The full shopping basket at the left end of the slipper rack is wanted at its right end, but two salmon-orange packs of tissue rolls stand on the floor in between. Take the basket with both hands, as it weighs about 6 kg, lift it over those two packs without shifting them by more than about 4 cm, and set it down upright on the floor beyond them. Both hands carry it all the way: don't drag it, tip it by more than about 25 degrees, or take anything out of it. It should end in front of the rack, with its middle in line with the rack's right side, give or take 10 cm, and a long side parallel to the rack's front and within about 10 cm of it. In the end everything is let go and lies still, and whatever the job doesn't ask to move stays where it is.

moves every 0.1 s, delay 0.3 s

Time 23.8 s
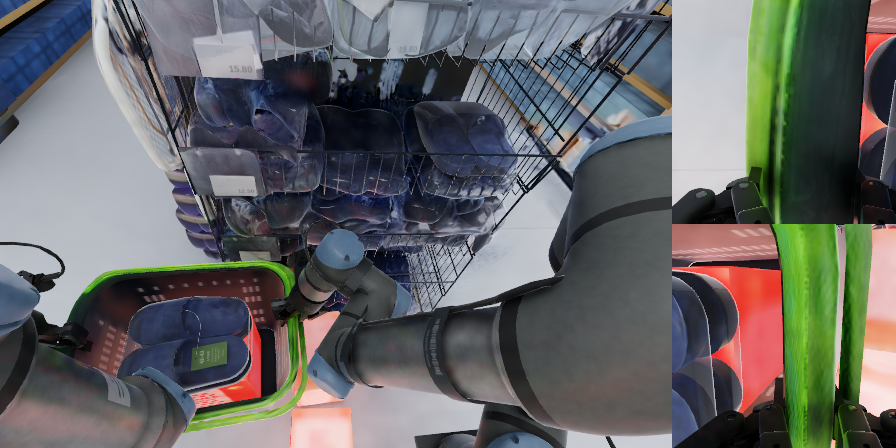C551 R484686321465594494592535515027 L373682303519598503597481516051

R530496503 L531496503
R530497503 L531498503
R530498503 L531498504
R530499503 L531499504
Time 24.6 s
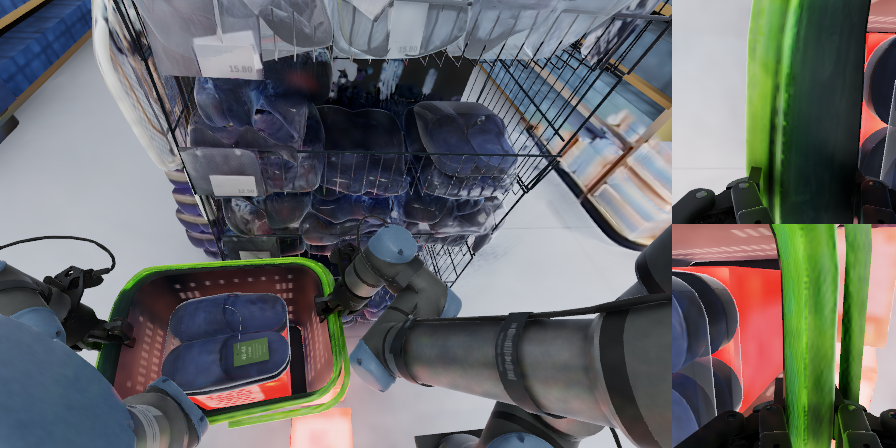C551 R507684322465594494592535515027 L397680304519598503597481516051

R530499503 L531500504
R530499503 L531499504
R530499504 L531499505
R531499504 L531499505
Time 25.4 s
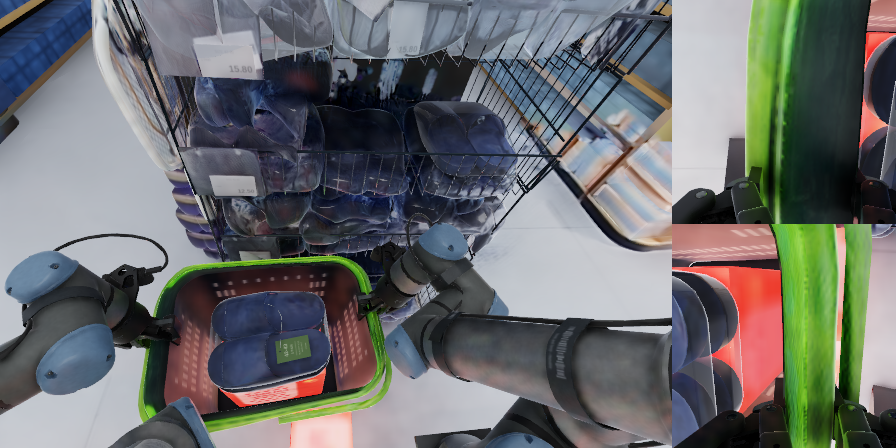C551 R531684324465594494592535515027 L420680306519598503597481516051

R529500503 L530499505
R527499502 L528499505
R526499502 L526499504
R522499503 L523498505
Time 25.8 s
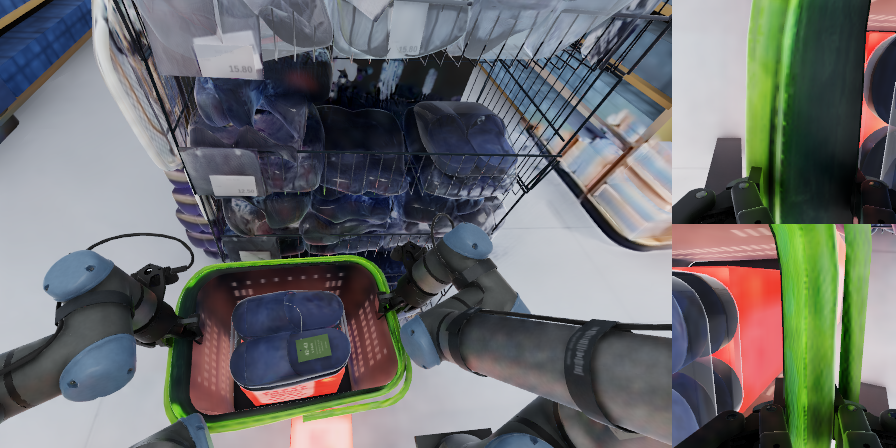C551 R542684325465593494592535515027 L432680306519598503597481516051

R520499504 L521498505
R517499504 L518498506
R516499503 L516498505
R513499503 L513498505
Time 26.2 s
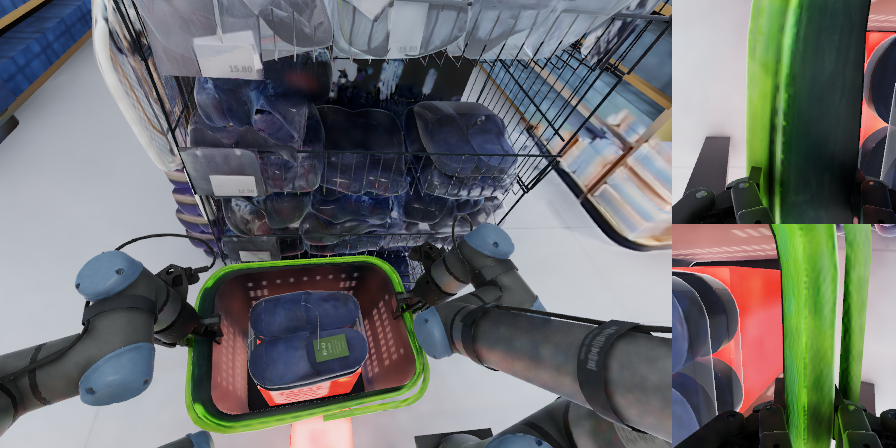C551 R551684325465594494592535515027 L441680306519598502597481517051

R511499502 L511498505
R507499502 L508498505
R505499502 L506498504
R502499502 L503498504
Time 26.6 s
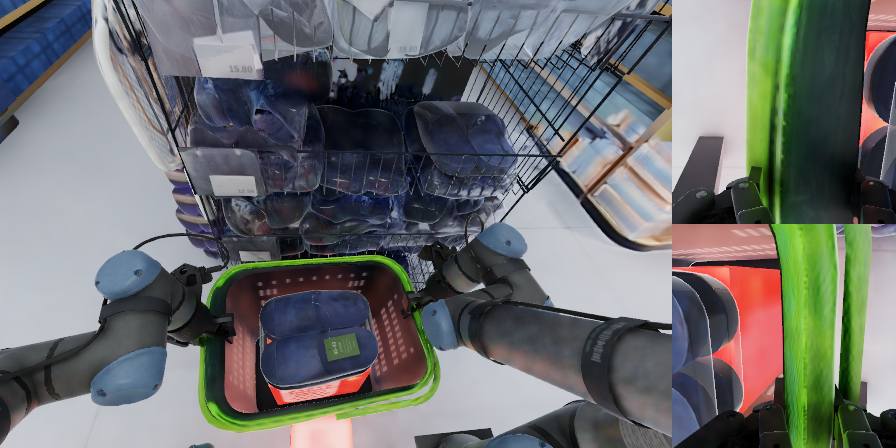C551 R557684326465593494592536515027 L446680307519598502597481517051

R502499502 L502498504
L501498504
L501498504
L500498504
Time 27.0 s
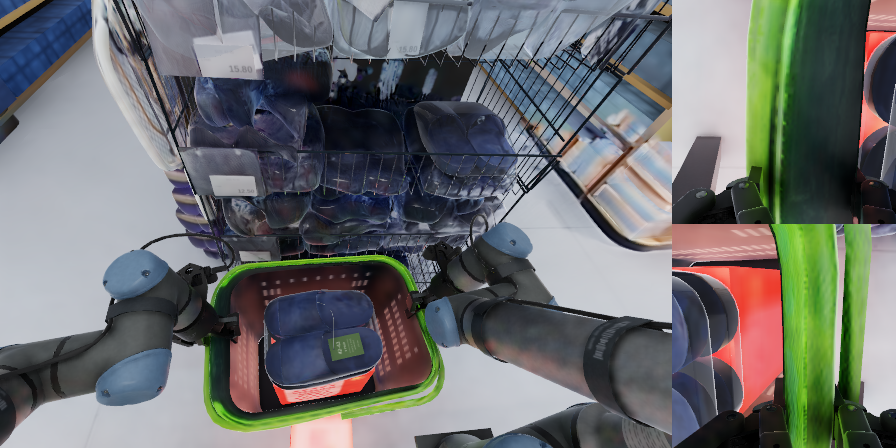C551 R558684326465593494592536515027 L448680307519598502597481517051

R499499502 L500498504
R499499502 L499498504
L499498504
L499498504
L500498504
L500498504
L500498504
L500498504
L499498504
L499498504
L500498504
R500500501 L501498504
R502500501 L503498504
R504500502 L504498504
R507500502 L507498504
R509499502 L509498505
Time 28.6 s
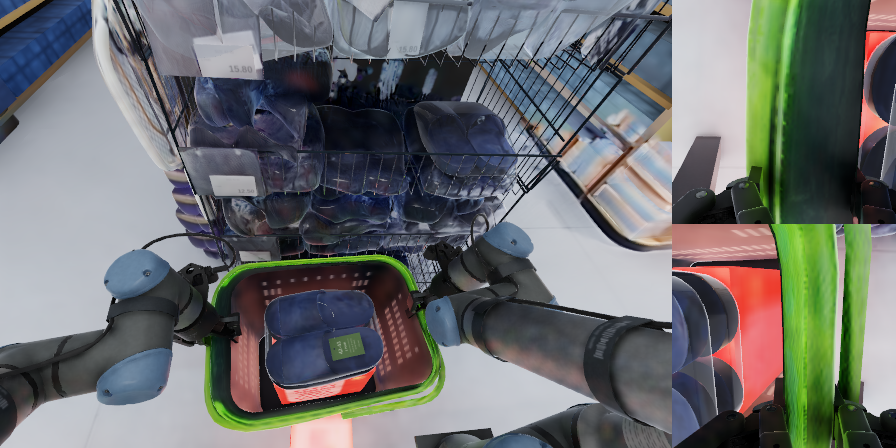C551 R559684326465593494592536515027 L448680307519598502597481517051

R512500502 L513498505
R514500502 L514498505
R517500503 L518498505
R519500503 L520498506
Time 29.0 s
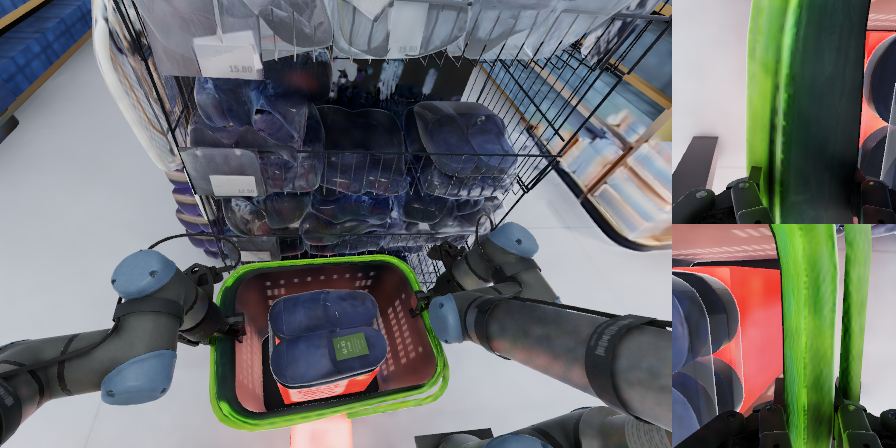C551 R562684326465593494592536515027 L451680307519598502597481517051

R523500503 L524498506
R525500503 L525498506
R528500504 L528498506
R529500504 L530498507
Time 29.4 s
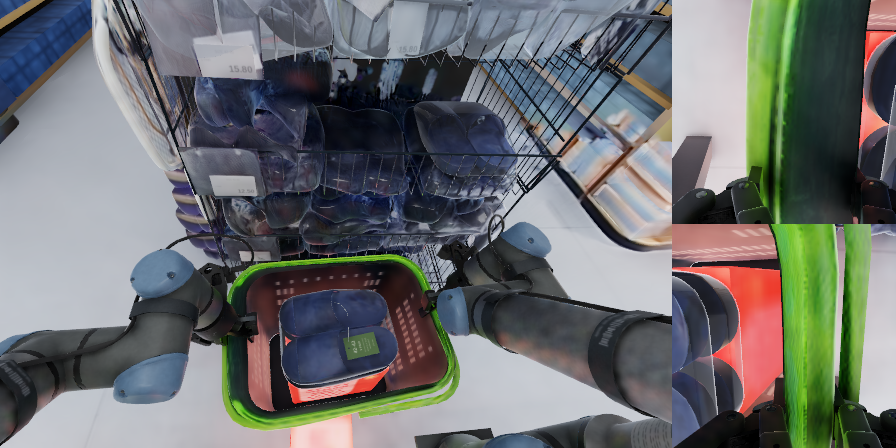C551 R569684326465593494592536515027 L459680308519598502597481517051

R531500504 L532498507
R532500503 L532498506
R532500503 L532498506
R532500504 L532498507
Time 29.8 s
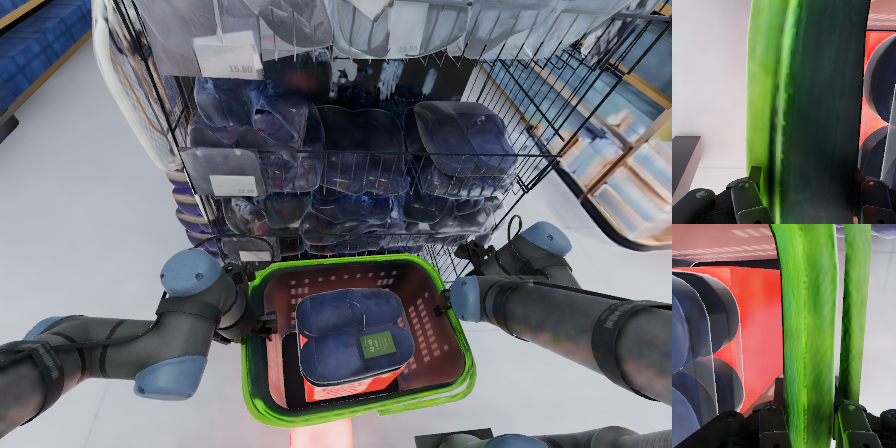C551 R580684327465593494592536515027 L469680308519598502597481517051

R532501504 L533498507
R533501504 L533498507
R533501503 L533498506
R533500503 L533497507
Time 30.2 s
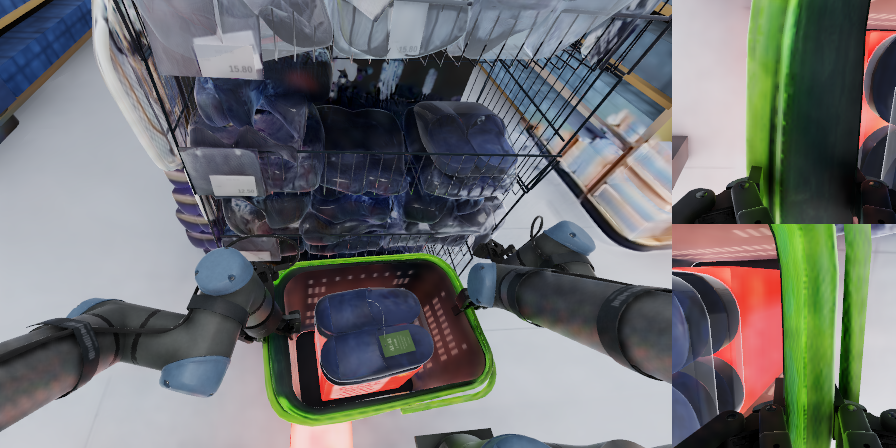C551 R592683328465593494592536516027 L481680309519598502597481517051

R533500503 L533497507
R533501503 L533498507
R533501503 L533498507
R533501503 L533498506
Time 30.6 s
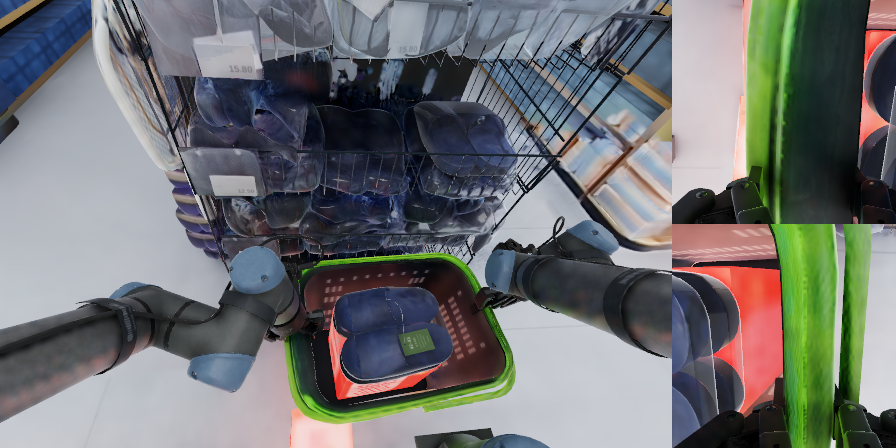C551 R603683329465593494592536515027 L493680310519598502597481517051

R533500503 L534498506
R533501503 L533498506
R533501503 L534498507
R533502503 L533498507
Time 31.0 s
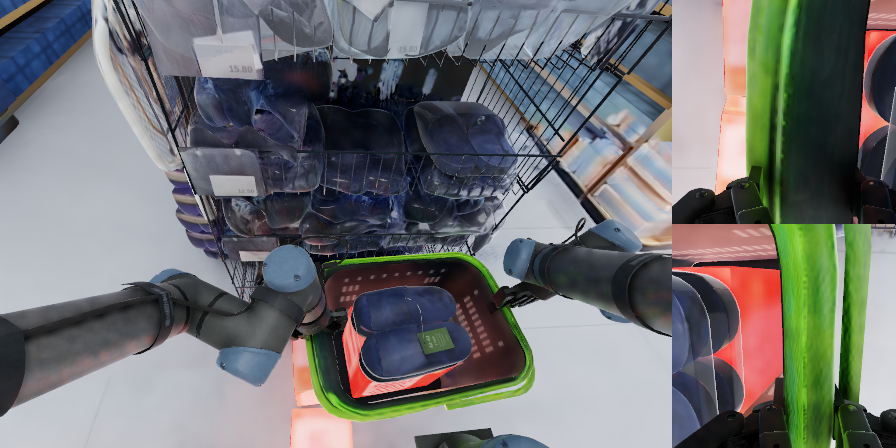C551 R615684330465593494592536516027 L505680311519598502597481517051

R533503503 L534500506
R533504502 L533501506
R534506503 L534504506
R534508503 L534505506
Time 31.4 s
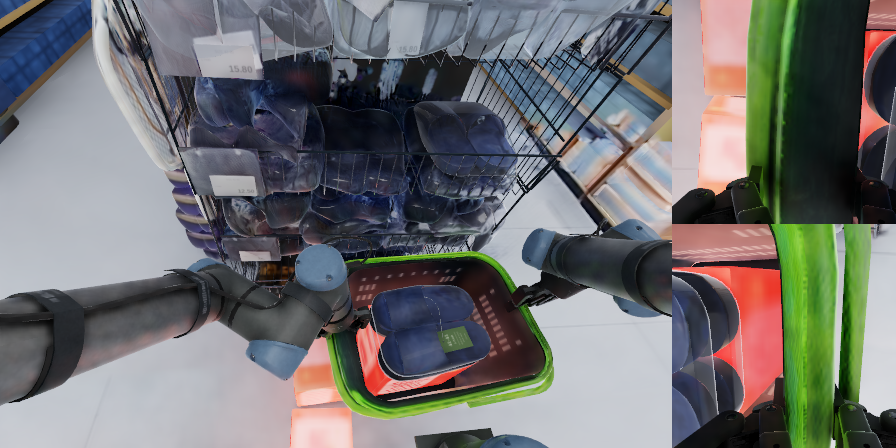C551 R627684331465593494592536516027 L516680312518598502597481516051

R533511503 L534508506
R533512502 L534509506
R533515502 L534512506
R534517502 L534513506
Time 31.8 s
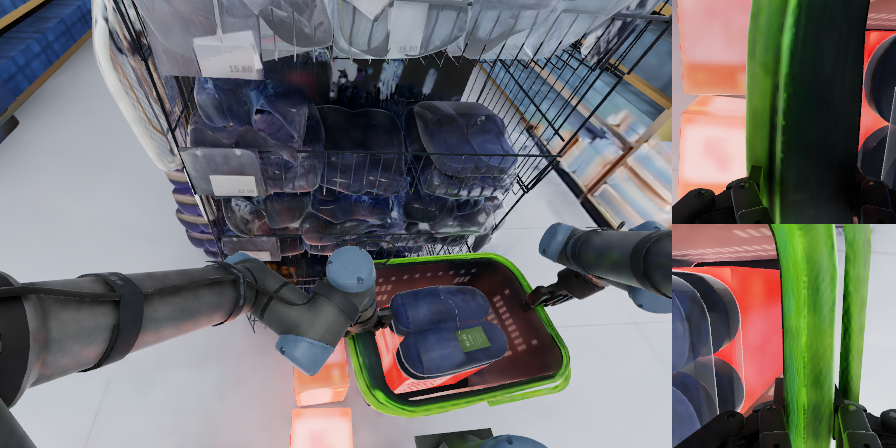C551 R639686331464593494592536516027 L528683312518598502597482517051

R533519502 L534516506
R534520503 L534517506
R533521503 L534518506
R500500500 L500500500500500500490
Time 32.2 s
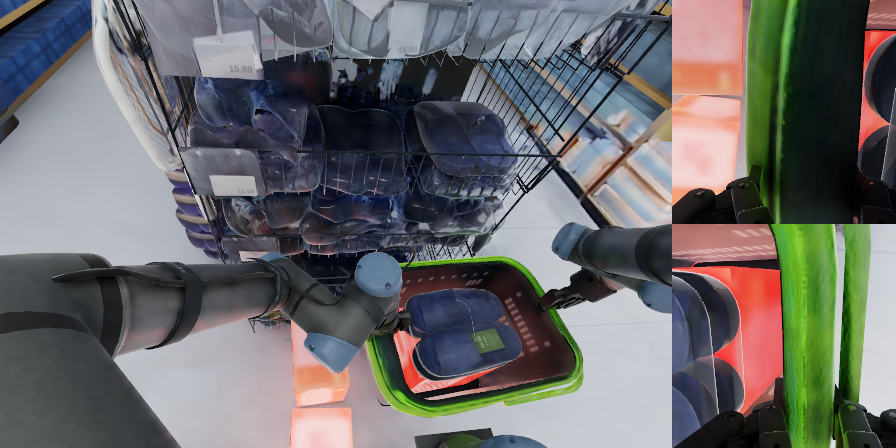C551 R651692332464593494592536515027 L540688313518598502597482516051

R500500500500500500486 L500500500
R502497500500500500486 L501496504501500500495
R494494497499500500494 L505494506
R493497497 L496499500
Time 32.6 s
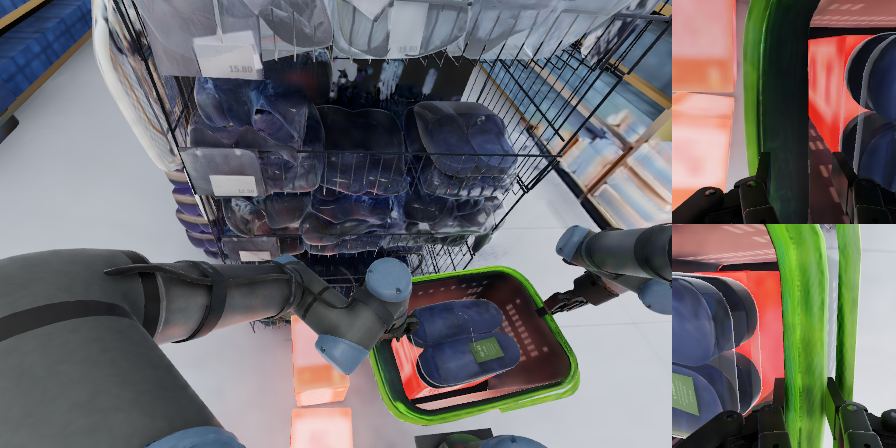C551 R655696333464593494592537516020 L541691311518598501597483516039

R496500498
R499502498
R499502498
R500502498
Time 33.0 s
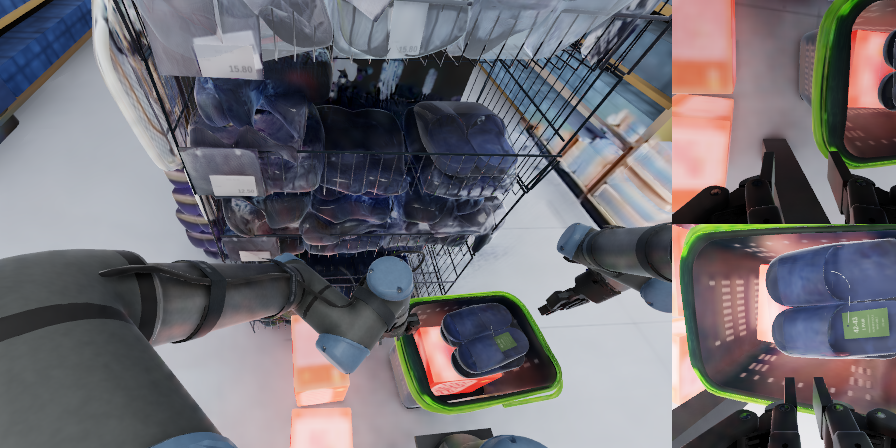C551 R653694333464593494592537516014 L543689313518598502597481516038

R500502498
hold
hold
hold
R503502500 L502503501
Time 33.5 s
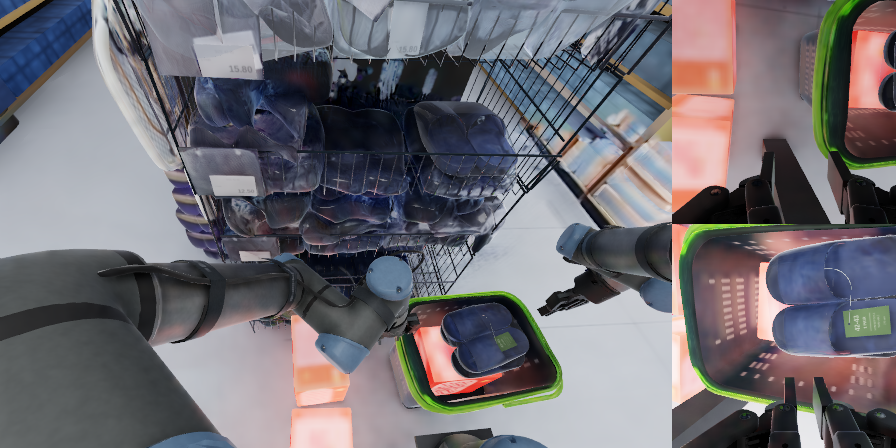C551 R653694333464593494592537516014 L542689313518598502597481516038

R506504501 L504505502
R518511505500500500511 L512513504500500500508
R528516508500500500511 L518519506500500499508
R545527511500500500527 L528531509500500500519
R554534513501500500518 L534539511500500500512
R563543515501501500535 L540547513501500500523
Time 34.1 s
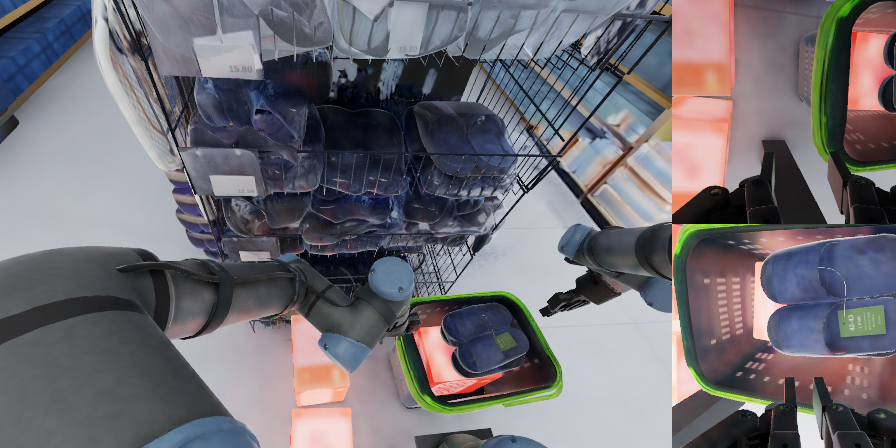C551 R659698334464593493592537515023 L546693314519598502597481516045

R564546516500501499524 L540551513501500500513
R560550515500500499535 L537552512500500500523
R554551513500500500524 L533551510500500500512
R537547509500500500525 L524543506500500500517
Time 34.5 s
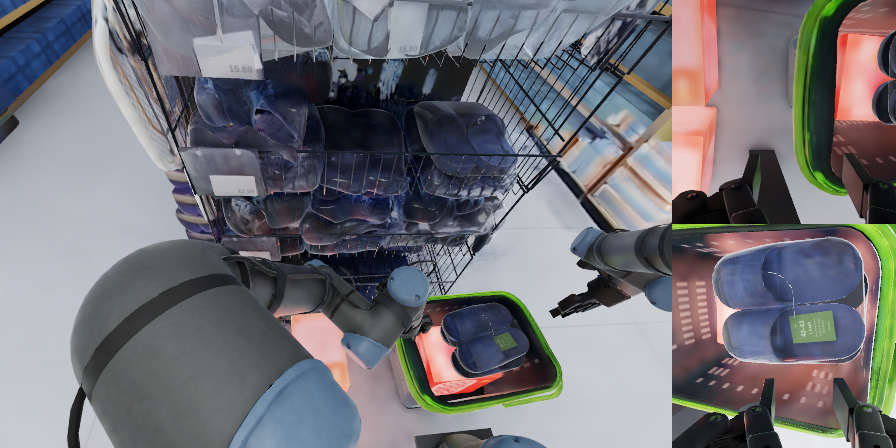C551 R680712339464593494592537515052 L559709319519598503597481516068

R524542506500500500517 L518536503500500500507
R508527503500500499510 L509522501500500500507
R503516501 L505514501
R499505501 L502505499
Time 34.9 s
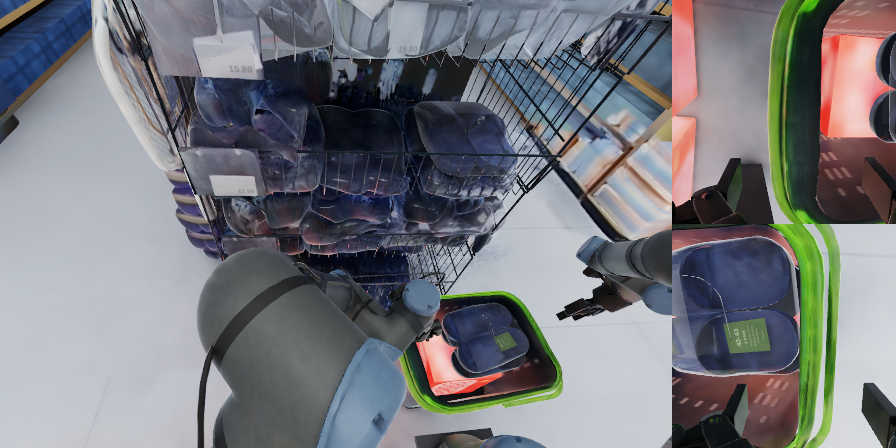C551 R695730342464593494592536515084 L568725322519598503597481516086

R499503501 L502503499
hold
hold
hold
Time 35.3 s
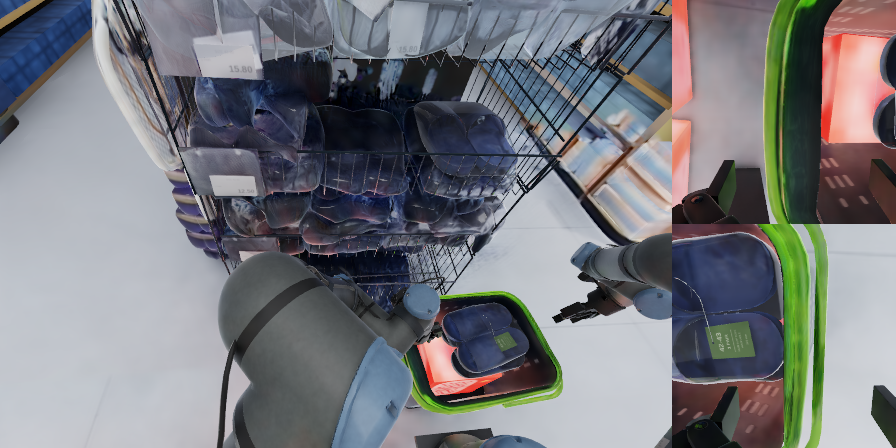C551 R696734342465593494592536515087 L570729322519598503597481516087

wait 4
R500500500500500500460 L500500500500500500485
R499501500500500500460 L500501500500500500485
R499503499500500500460 L500503501500500500485
R498505499500500500473 L501505501
R496508498500500501488 L502508502
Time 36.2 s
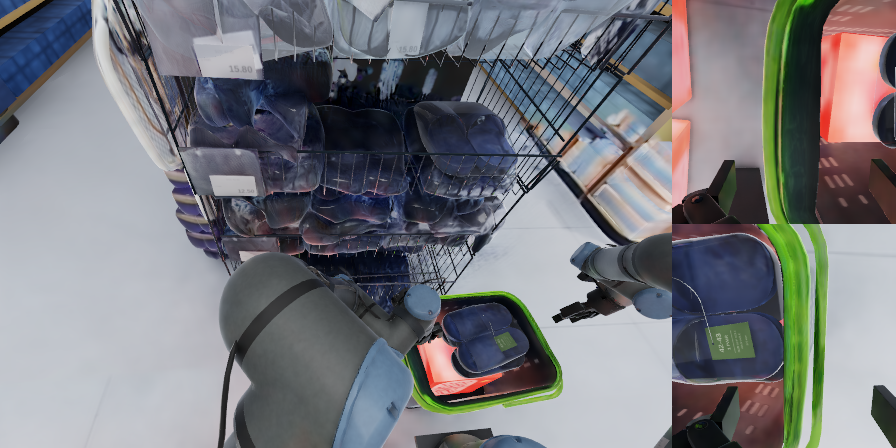C551 R696734342465593494592536515072 L570729322519598503597481516074

R495510497 L502510502
R494513497 L503514502500501500500
R493516496500501500500 L503517502
R492520497 L505521502
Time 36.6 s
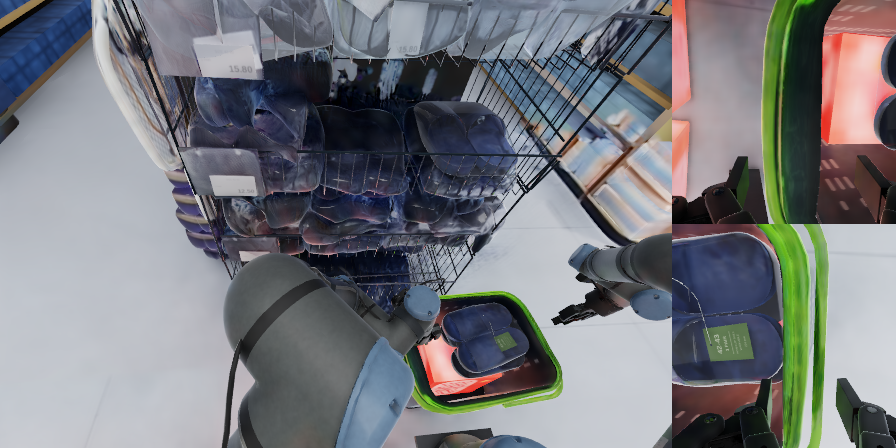C551 R695736342464593494592536515045 L570732322519598503597481516072

R490523497 L505523502
R490525498 L506526501
R489526498 L505528501
R489526498 L505528500
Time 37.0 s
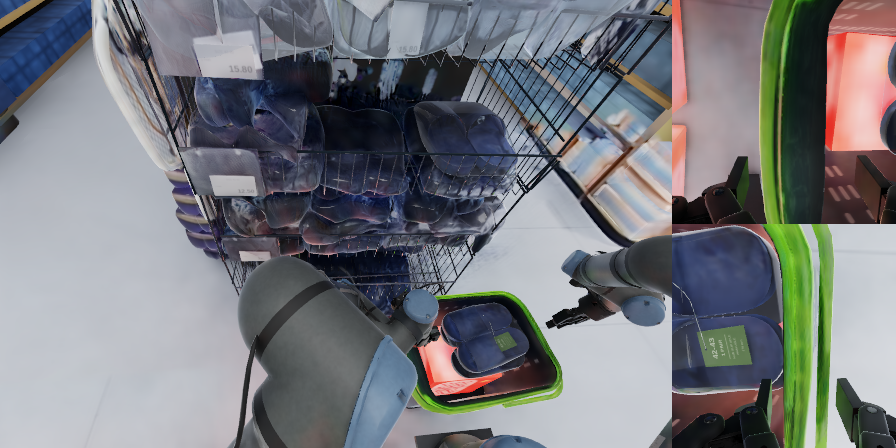C551 R693743341464593495592536514045 L572739323519598503597481515072

R489525497 L505526501
R490522497 L505523500
R491520498 L504520501
R493516499 L503517500
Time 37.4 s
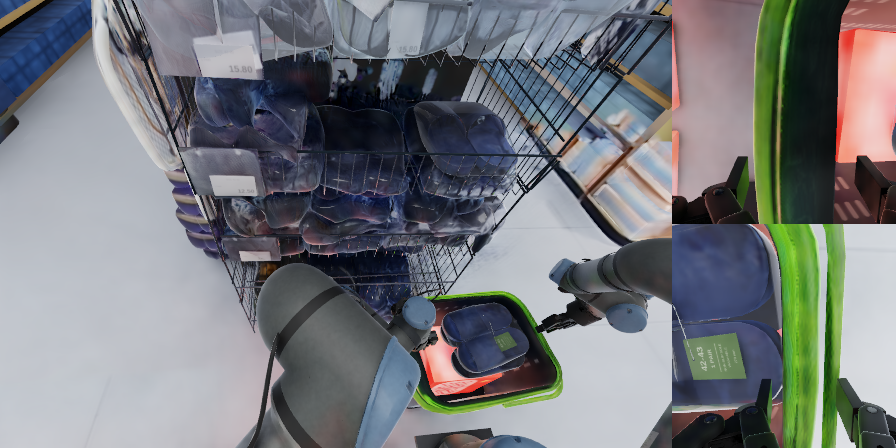C551 R689752341464593495592536514045 L574749323519598503597481515072

R494514499 L502514501
R495510498 L502510500
R496508499 L502507500
R497505499 L501504500
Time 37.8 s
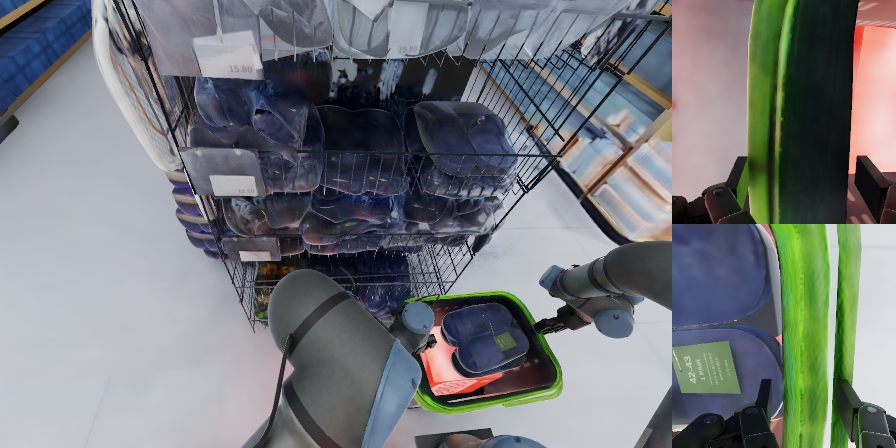C551 R687759340464593495592536514045 L575755324519598503597481515072

R498503499 L500503500
hold
hold
hold
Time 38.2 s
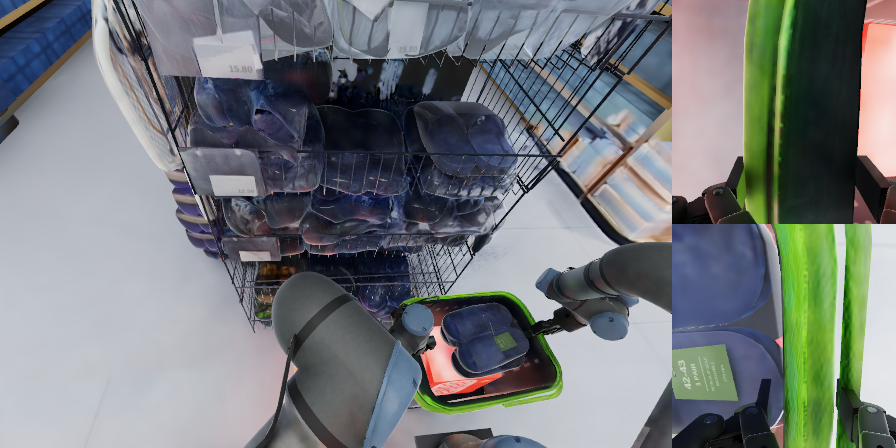C551 R686761340464593495592536514045 L576757324519598503597481515072

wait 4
R500500500500500500484 L500500501500501500481
R500500500500500500484 L500500501500501500481
R500500500500500500484 L500500501500500500481
hold
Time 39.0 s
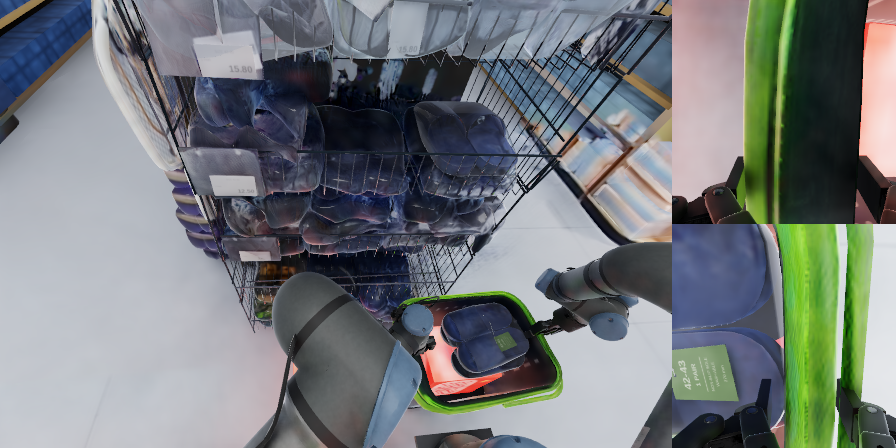C551 R686761340464593495592536514045 L576758324519598503597481515072

R500500500500500500484
R500500500500500500485
R500500500500500500485 L500500500500501500485
R500500500500500500488 L500500500500500500485
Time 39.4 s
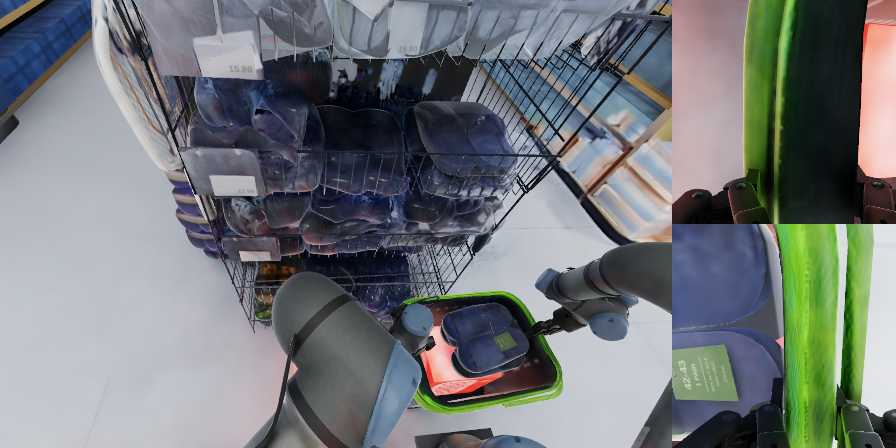C551 R686761340464593495592536514029 L576758324519598503597481515053

R500500500500500500488 L500500500500500500485
R500500500500500500488 L501500500500500500488
L501500500500500500488
L501500500500500500488
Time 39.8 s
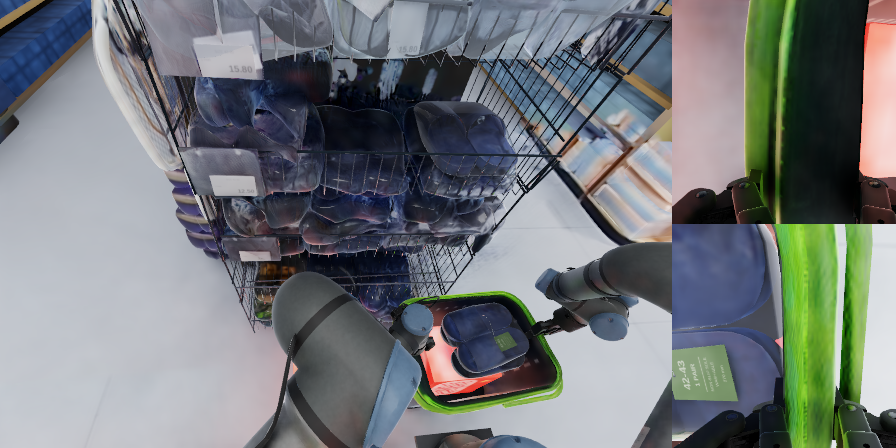C551 R686761340464593495592536514027 L575758324519598503597481515050

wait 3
L501499500
hold
R500499500 L501498500
L501498500
L501497500
L501497500
L501497500
R500498500 L501496500
L502496500
L502496500
L502496500
R501499500 L502496500
L502496500
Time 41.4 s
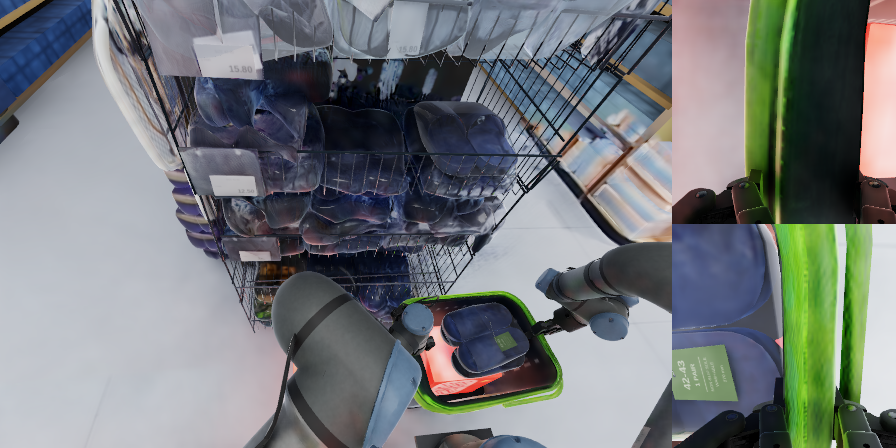C551 R686761340464593495592536514027 L575757324518598503597481515050

L502495500
R501498500 L502495500
R501498500 L502495501
R500500500 L500500500
R500500500 L500500500
R500505500 L500506500
R500505500 L499510500
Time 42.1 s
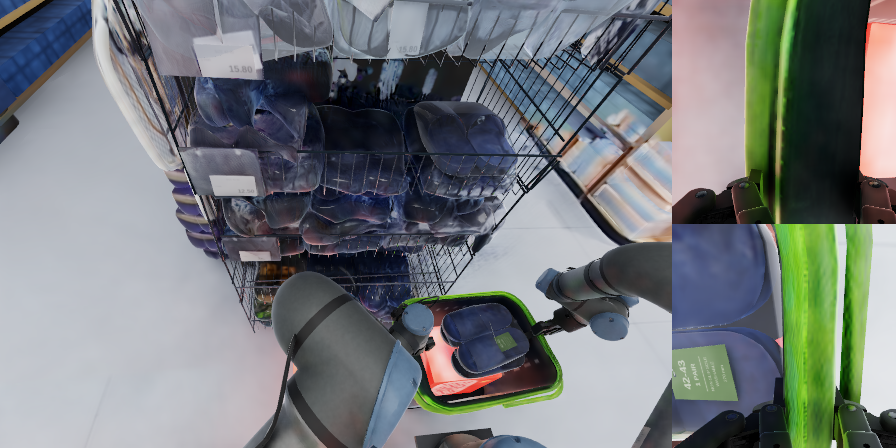C551 R686760340464593495592536514027 L575757323518598502597482515050

R500504500 L499509500
R500497500500500500523 L499501500499500501522
R500500500500500500523 L500500500500500500522
R500500500500500500523 L500500500500500500522
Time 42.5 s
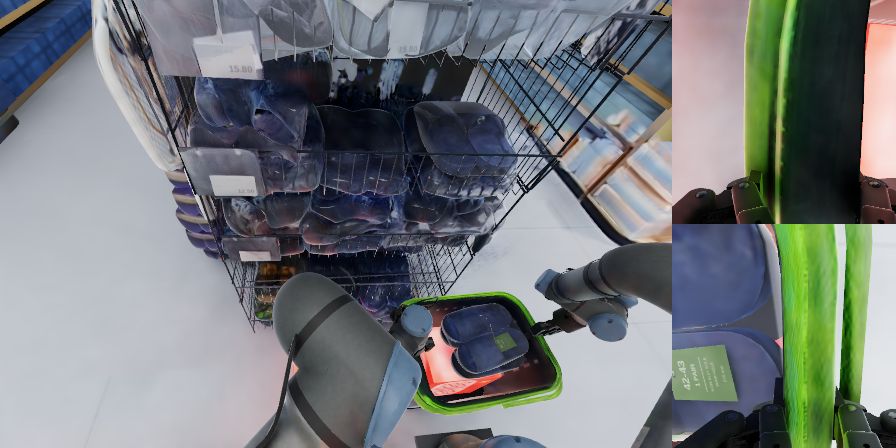C551 R685761340464593495592536514027 L575758323519598503597481515050

R502503501500500499515 L499505500500500500514
R504503502 L499504500
R502503502 L500503501
hold
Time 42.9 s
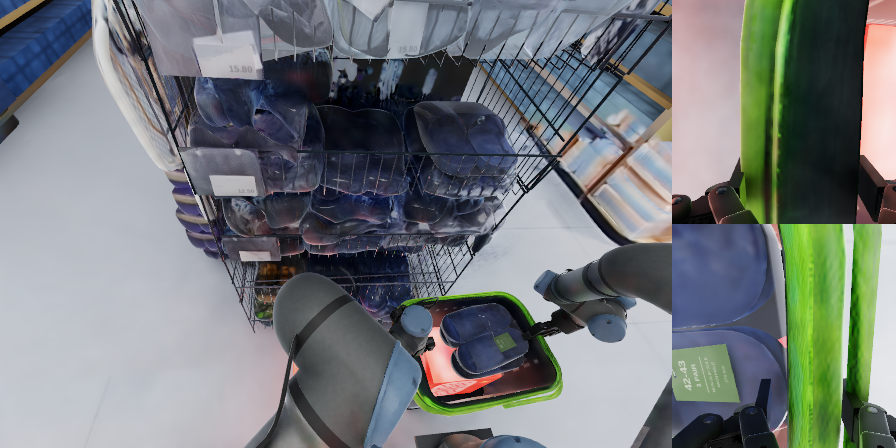C551 R685762339464593495592537514050 L575759323519598503597481515072

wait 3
R501499501 L499499500
R501497501 L499498499
R501495501 L498495499
R501493501 L498492500
R501493502 L499492500
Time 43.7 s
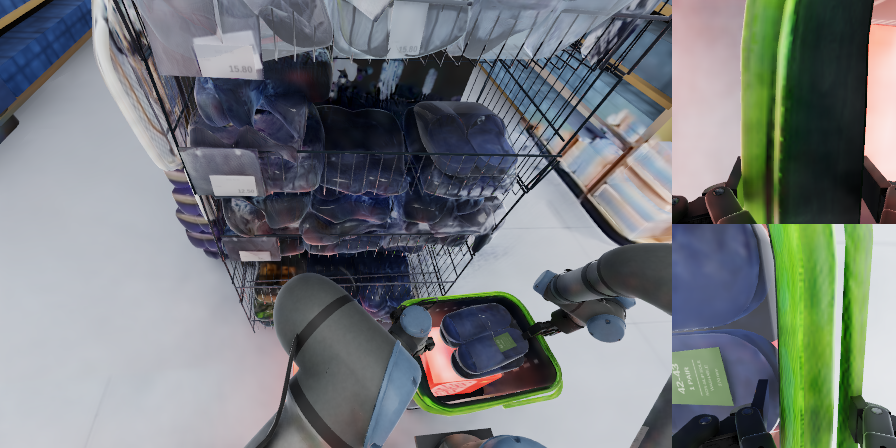C551 R685763340464593495592536514050 L575760323519598503597481515072

R501495501 L499494500
R501497501 L500496500
R501497501 L500497500
R501497501 L501498501
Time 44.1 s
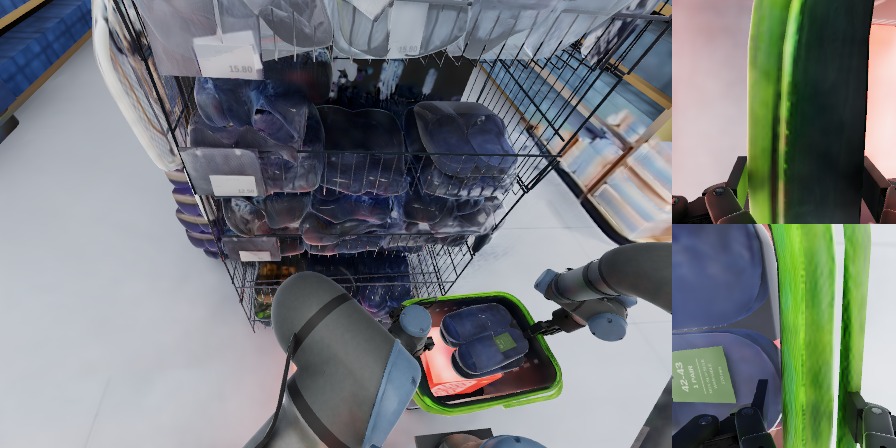C551 R685761340464593495592536514050 L574758323519598503597481515072

R501497501 L501498501
hold
hold
hold
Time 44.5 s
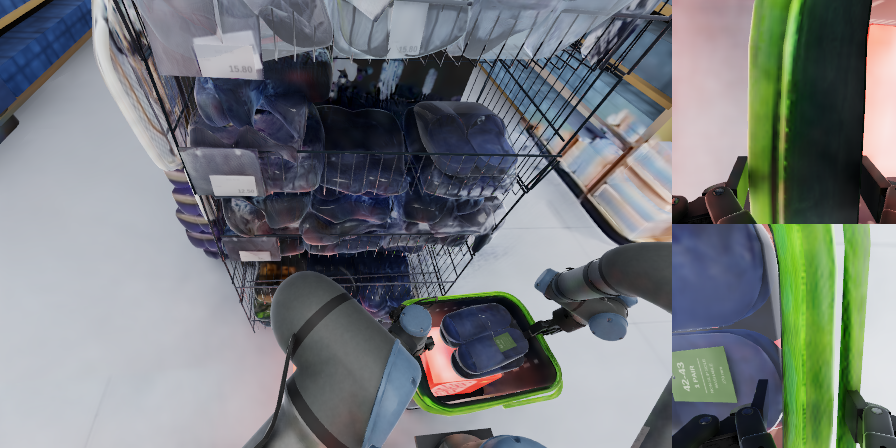C551 R685761340464593495592536514050 L574757323519598503597481515072

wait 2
R500500500500500500484 L500500500500500501486
R499500499500500500484 L500499500500500501486
R499500499500500500480 L500500500500500501482
R500500500500500500493 L501500499500501500494
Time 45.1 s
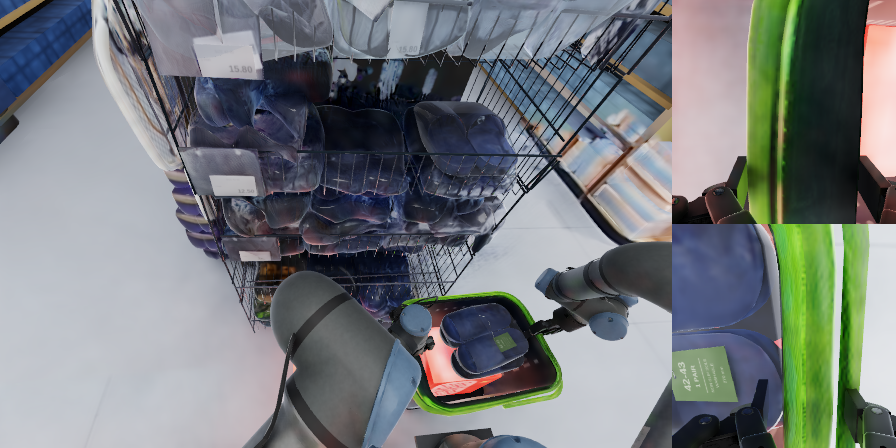C551 R685761340464593495592536514050 L574757323519598503597481515072

R501500501500500500481
R500500501500500500484
R499501500500500500485 L500501499500500500485
R500501500500500500488 L499501499500500500485
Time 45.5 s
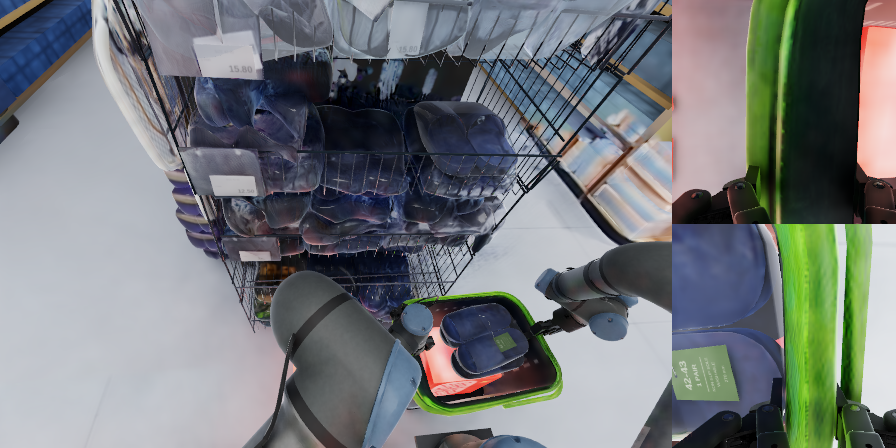C551 R685760340464593495592536514029 L575757323518598503597481514054

R500501500500500500488 L499501500500500500485
R499501500500500500488 L500501500500500500488
L500501500500500500488
L500501500500500500488
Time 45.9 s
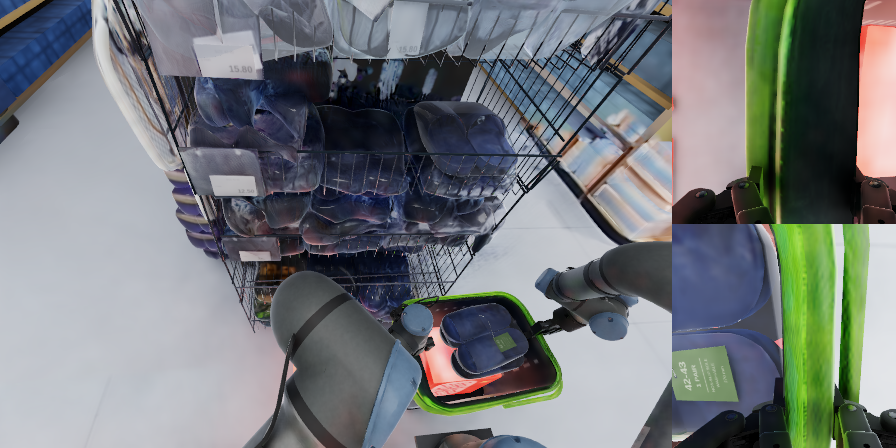C551 R685760340464593495592536514027 L575757323518598503597481514051

hold
hold
L500500500
R500500500
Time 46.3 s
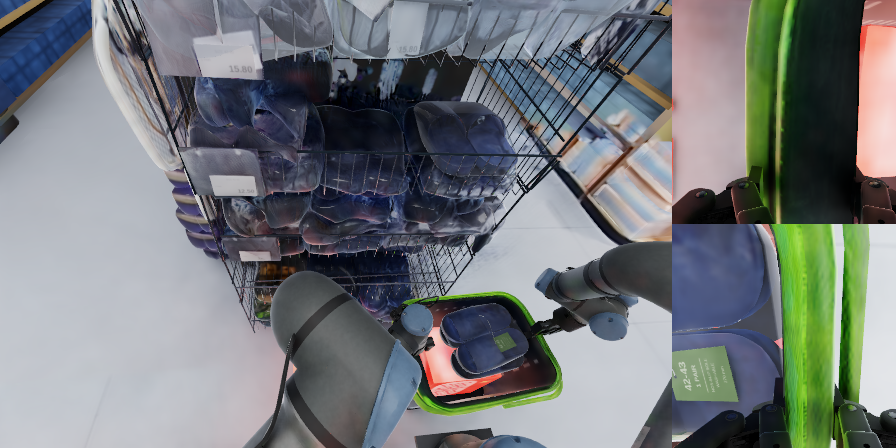C551 R685760340464593495592536514027 L574757323518598503597481514051

hold
L500499500
hold
R500500499
R500499499
R500499500
L500498500
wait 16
R500499500 L500498500
L500498500
L500498500
R500499500 L500498500
R500498500 L500497500
L500497500
L500497500
L500498500
L500498500
L500497500
R501498499 L500497500
L500497500
R501498500 L501497501
L501497501
R501499500 L501497501
R502499500 L501498501
L501498501
L501498501
L501498501
L501498501
L501498501
L501498501
L501498501
L501498501
L501498501
L501498501
L501498501
R501498500 L501497501
R501498500 L501497501
R501497500 L501496501
R501496501 L501494501
R501494501 L501492501
R502492502 L502491502
R503490503 L503490503
R503490503 L503489503
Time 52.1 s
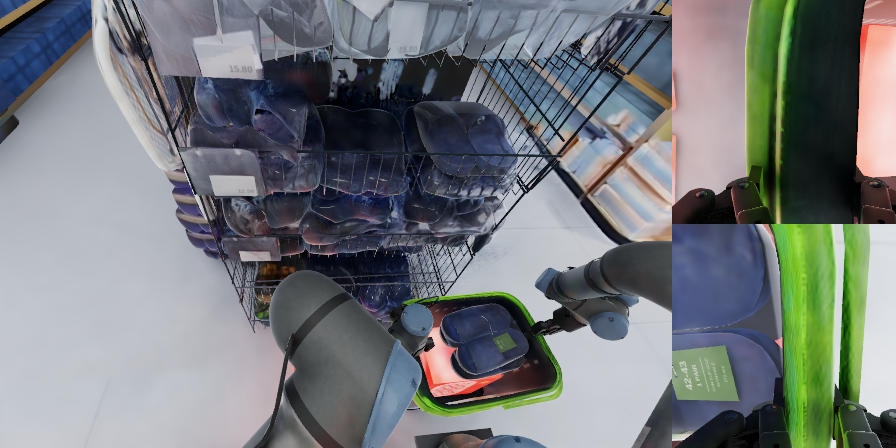C551 R685760339464593494592537514027 L574756322518598502597482515051

R502490502 L502488503
R502490502 L502488502
R503489503 L503489503
R503489503 L503489503
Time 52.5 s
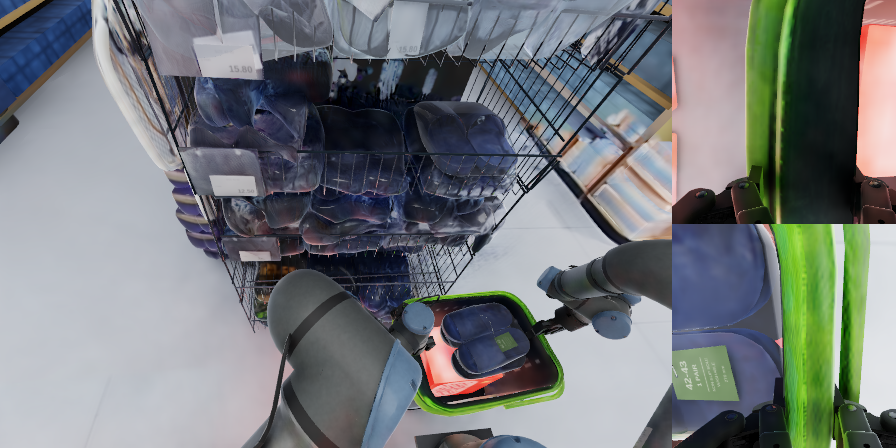C551 R685757339464593494592537514027 L574753323518598502597482515051

R503490502 L503489503
R502491502 L502489503
R502492501 L502491504
R502492502 L502491504
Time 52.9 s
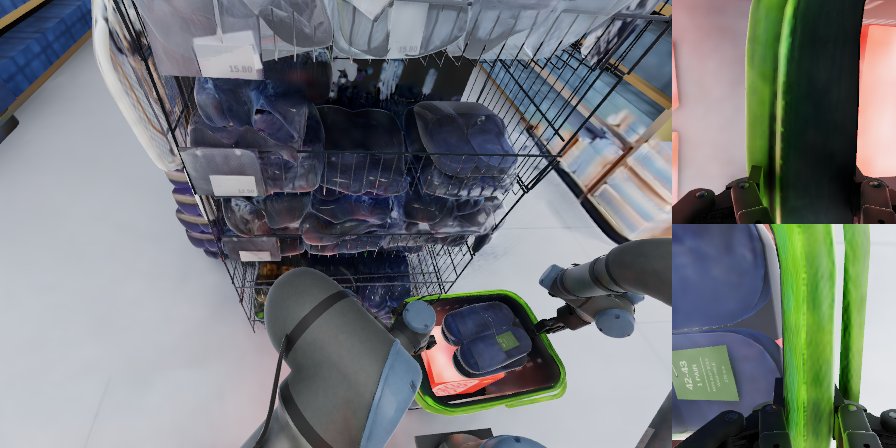C551 R685755339464593494592537514027 L574751323518598502597482515051

R502494501 L502493505
R502495501501501499490 L502493505501501499490
R502497501 L501495505
R502497502 L502495505
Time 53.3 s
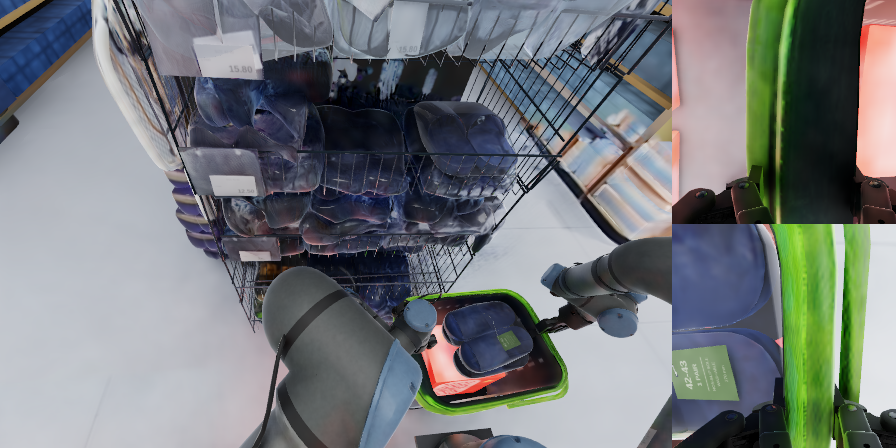C551 R685753339464593494592537514027 L574749323518598502597482514051

R502497503 L502495505
R502498502501501500490 L502496505500501499490
R502498502 L502497505
R502499502 L502497505
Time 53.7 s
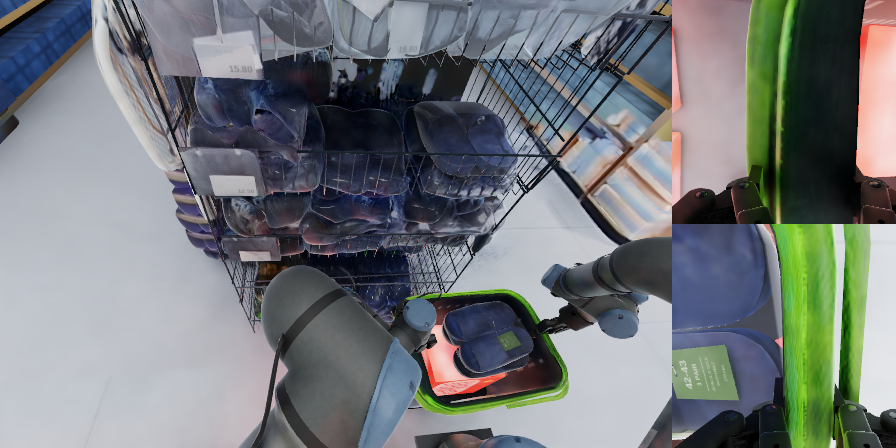C551 R685753338464593494592536513027 L574749323518598502597482513051

R502500502 L502499505
R502501501501501499490 L502500505
R501502501 L501501505
R501503500 L501501504501501500490
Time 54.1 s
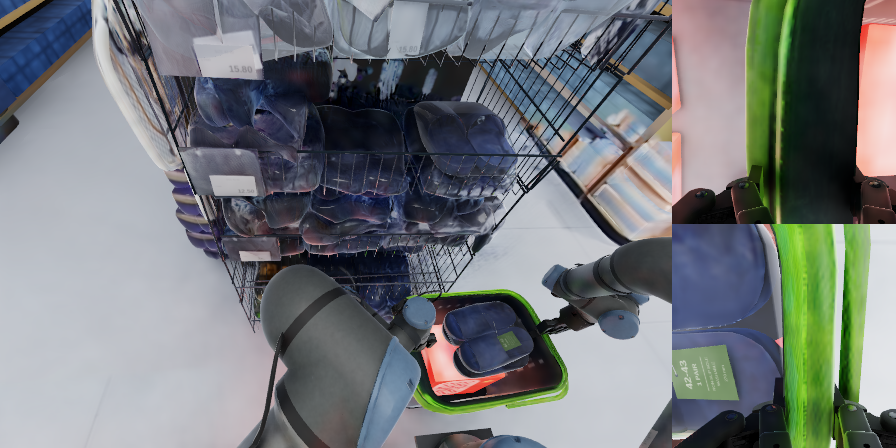C551 R685753338464593495592536512027 L574749324518598502598482513051

R501503500500501500490 L501501505
R501503500 L501502504
R501503501 L502502503
R501504501 L502502504
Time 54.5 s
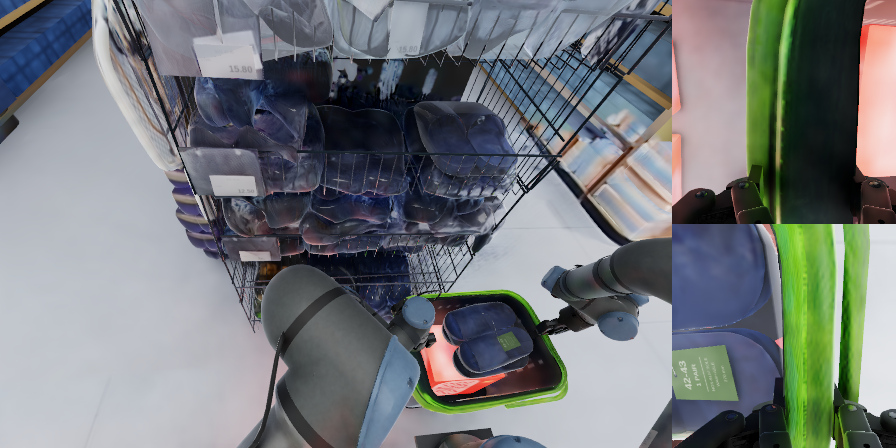C551 R685754338464593495593536512027 L573750324518598502598482512051

R501504501501501500490 L502502505500501499490
R501504501 L501502505
R501504501 L502502505
R501504501 L501502504
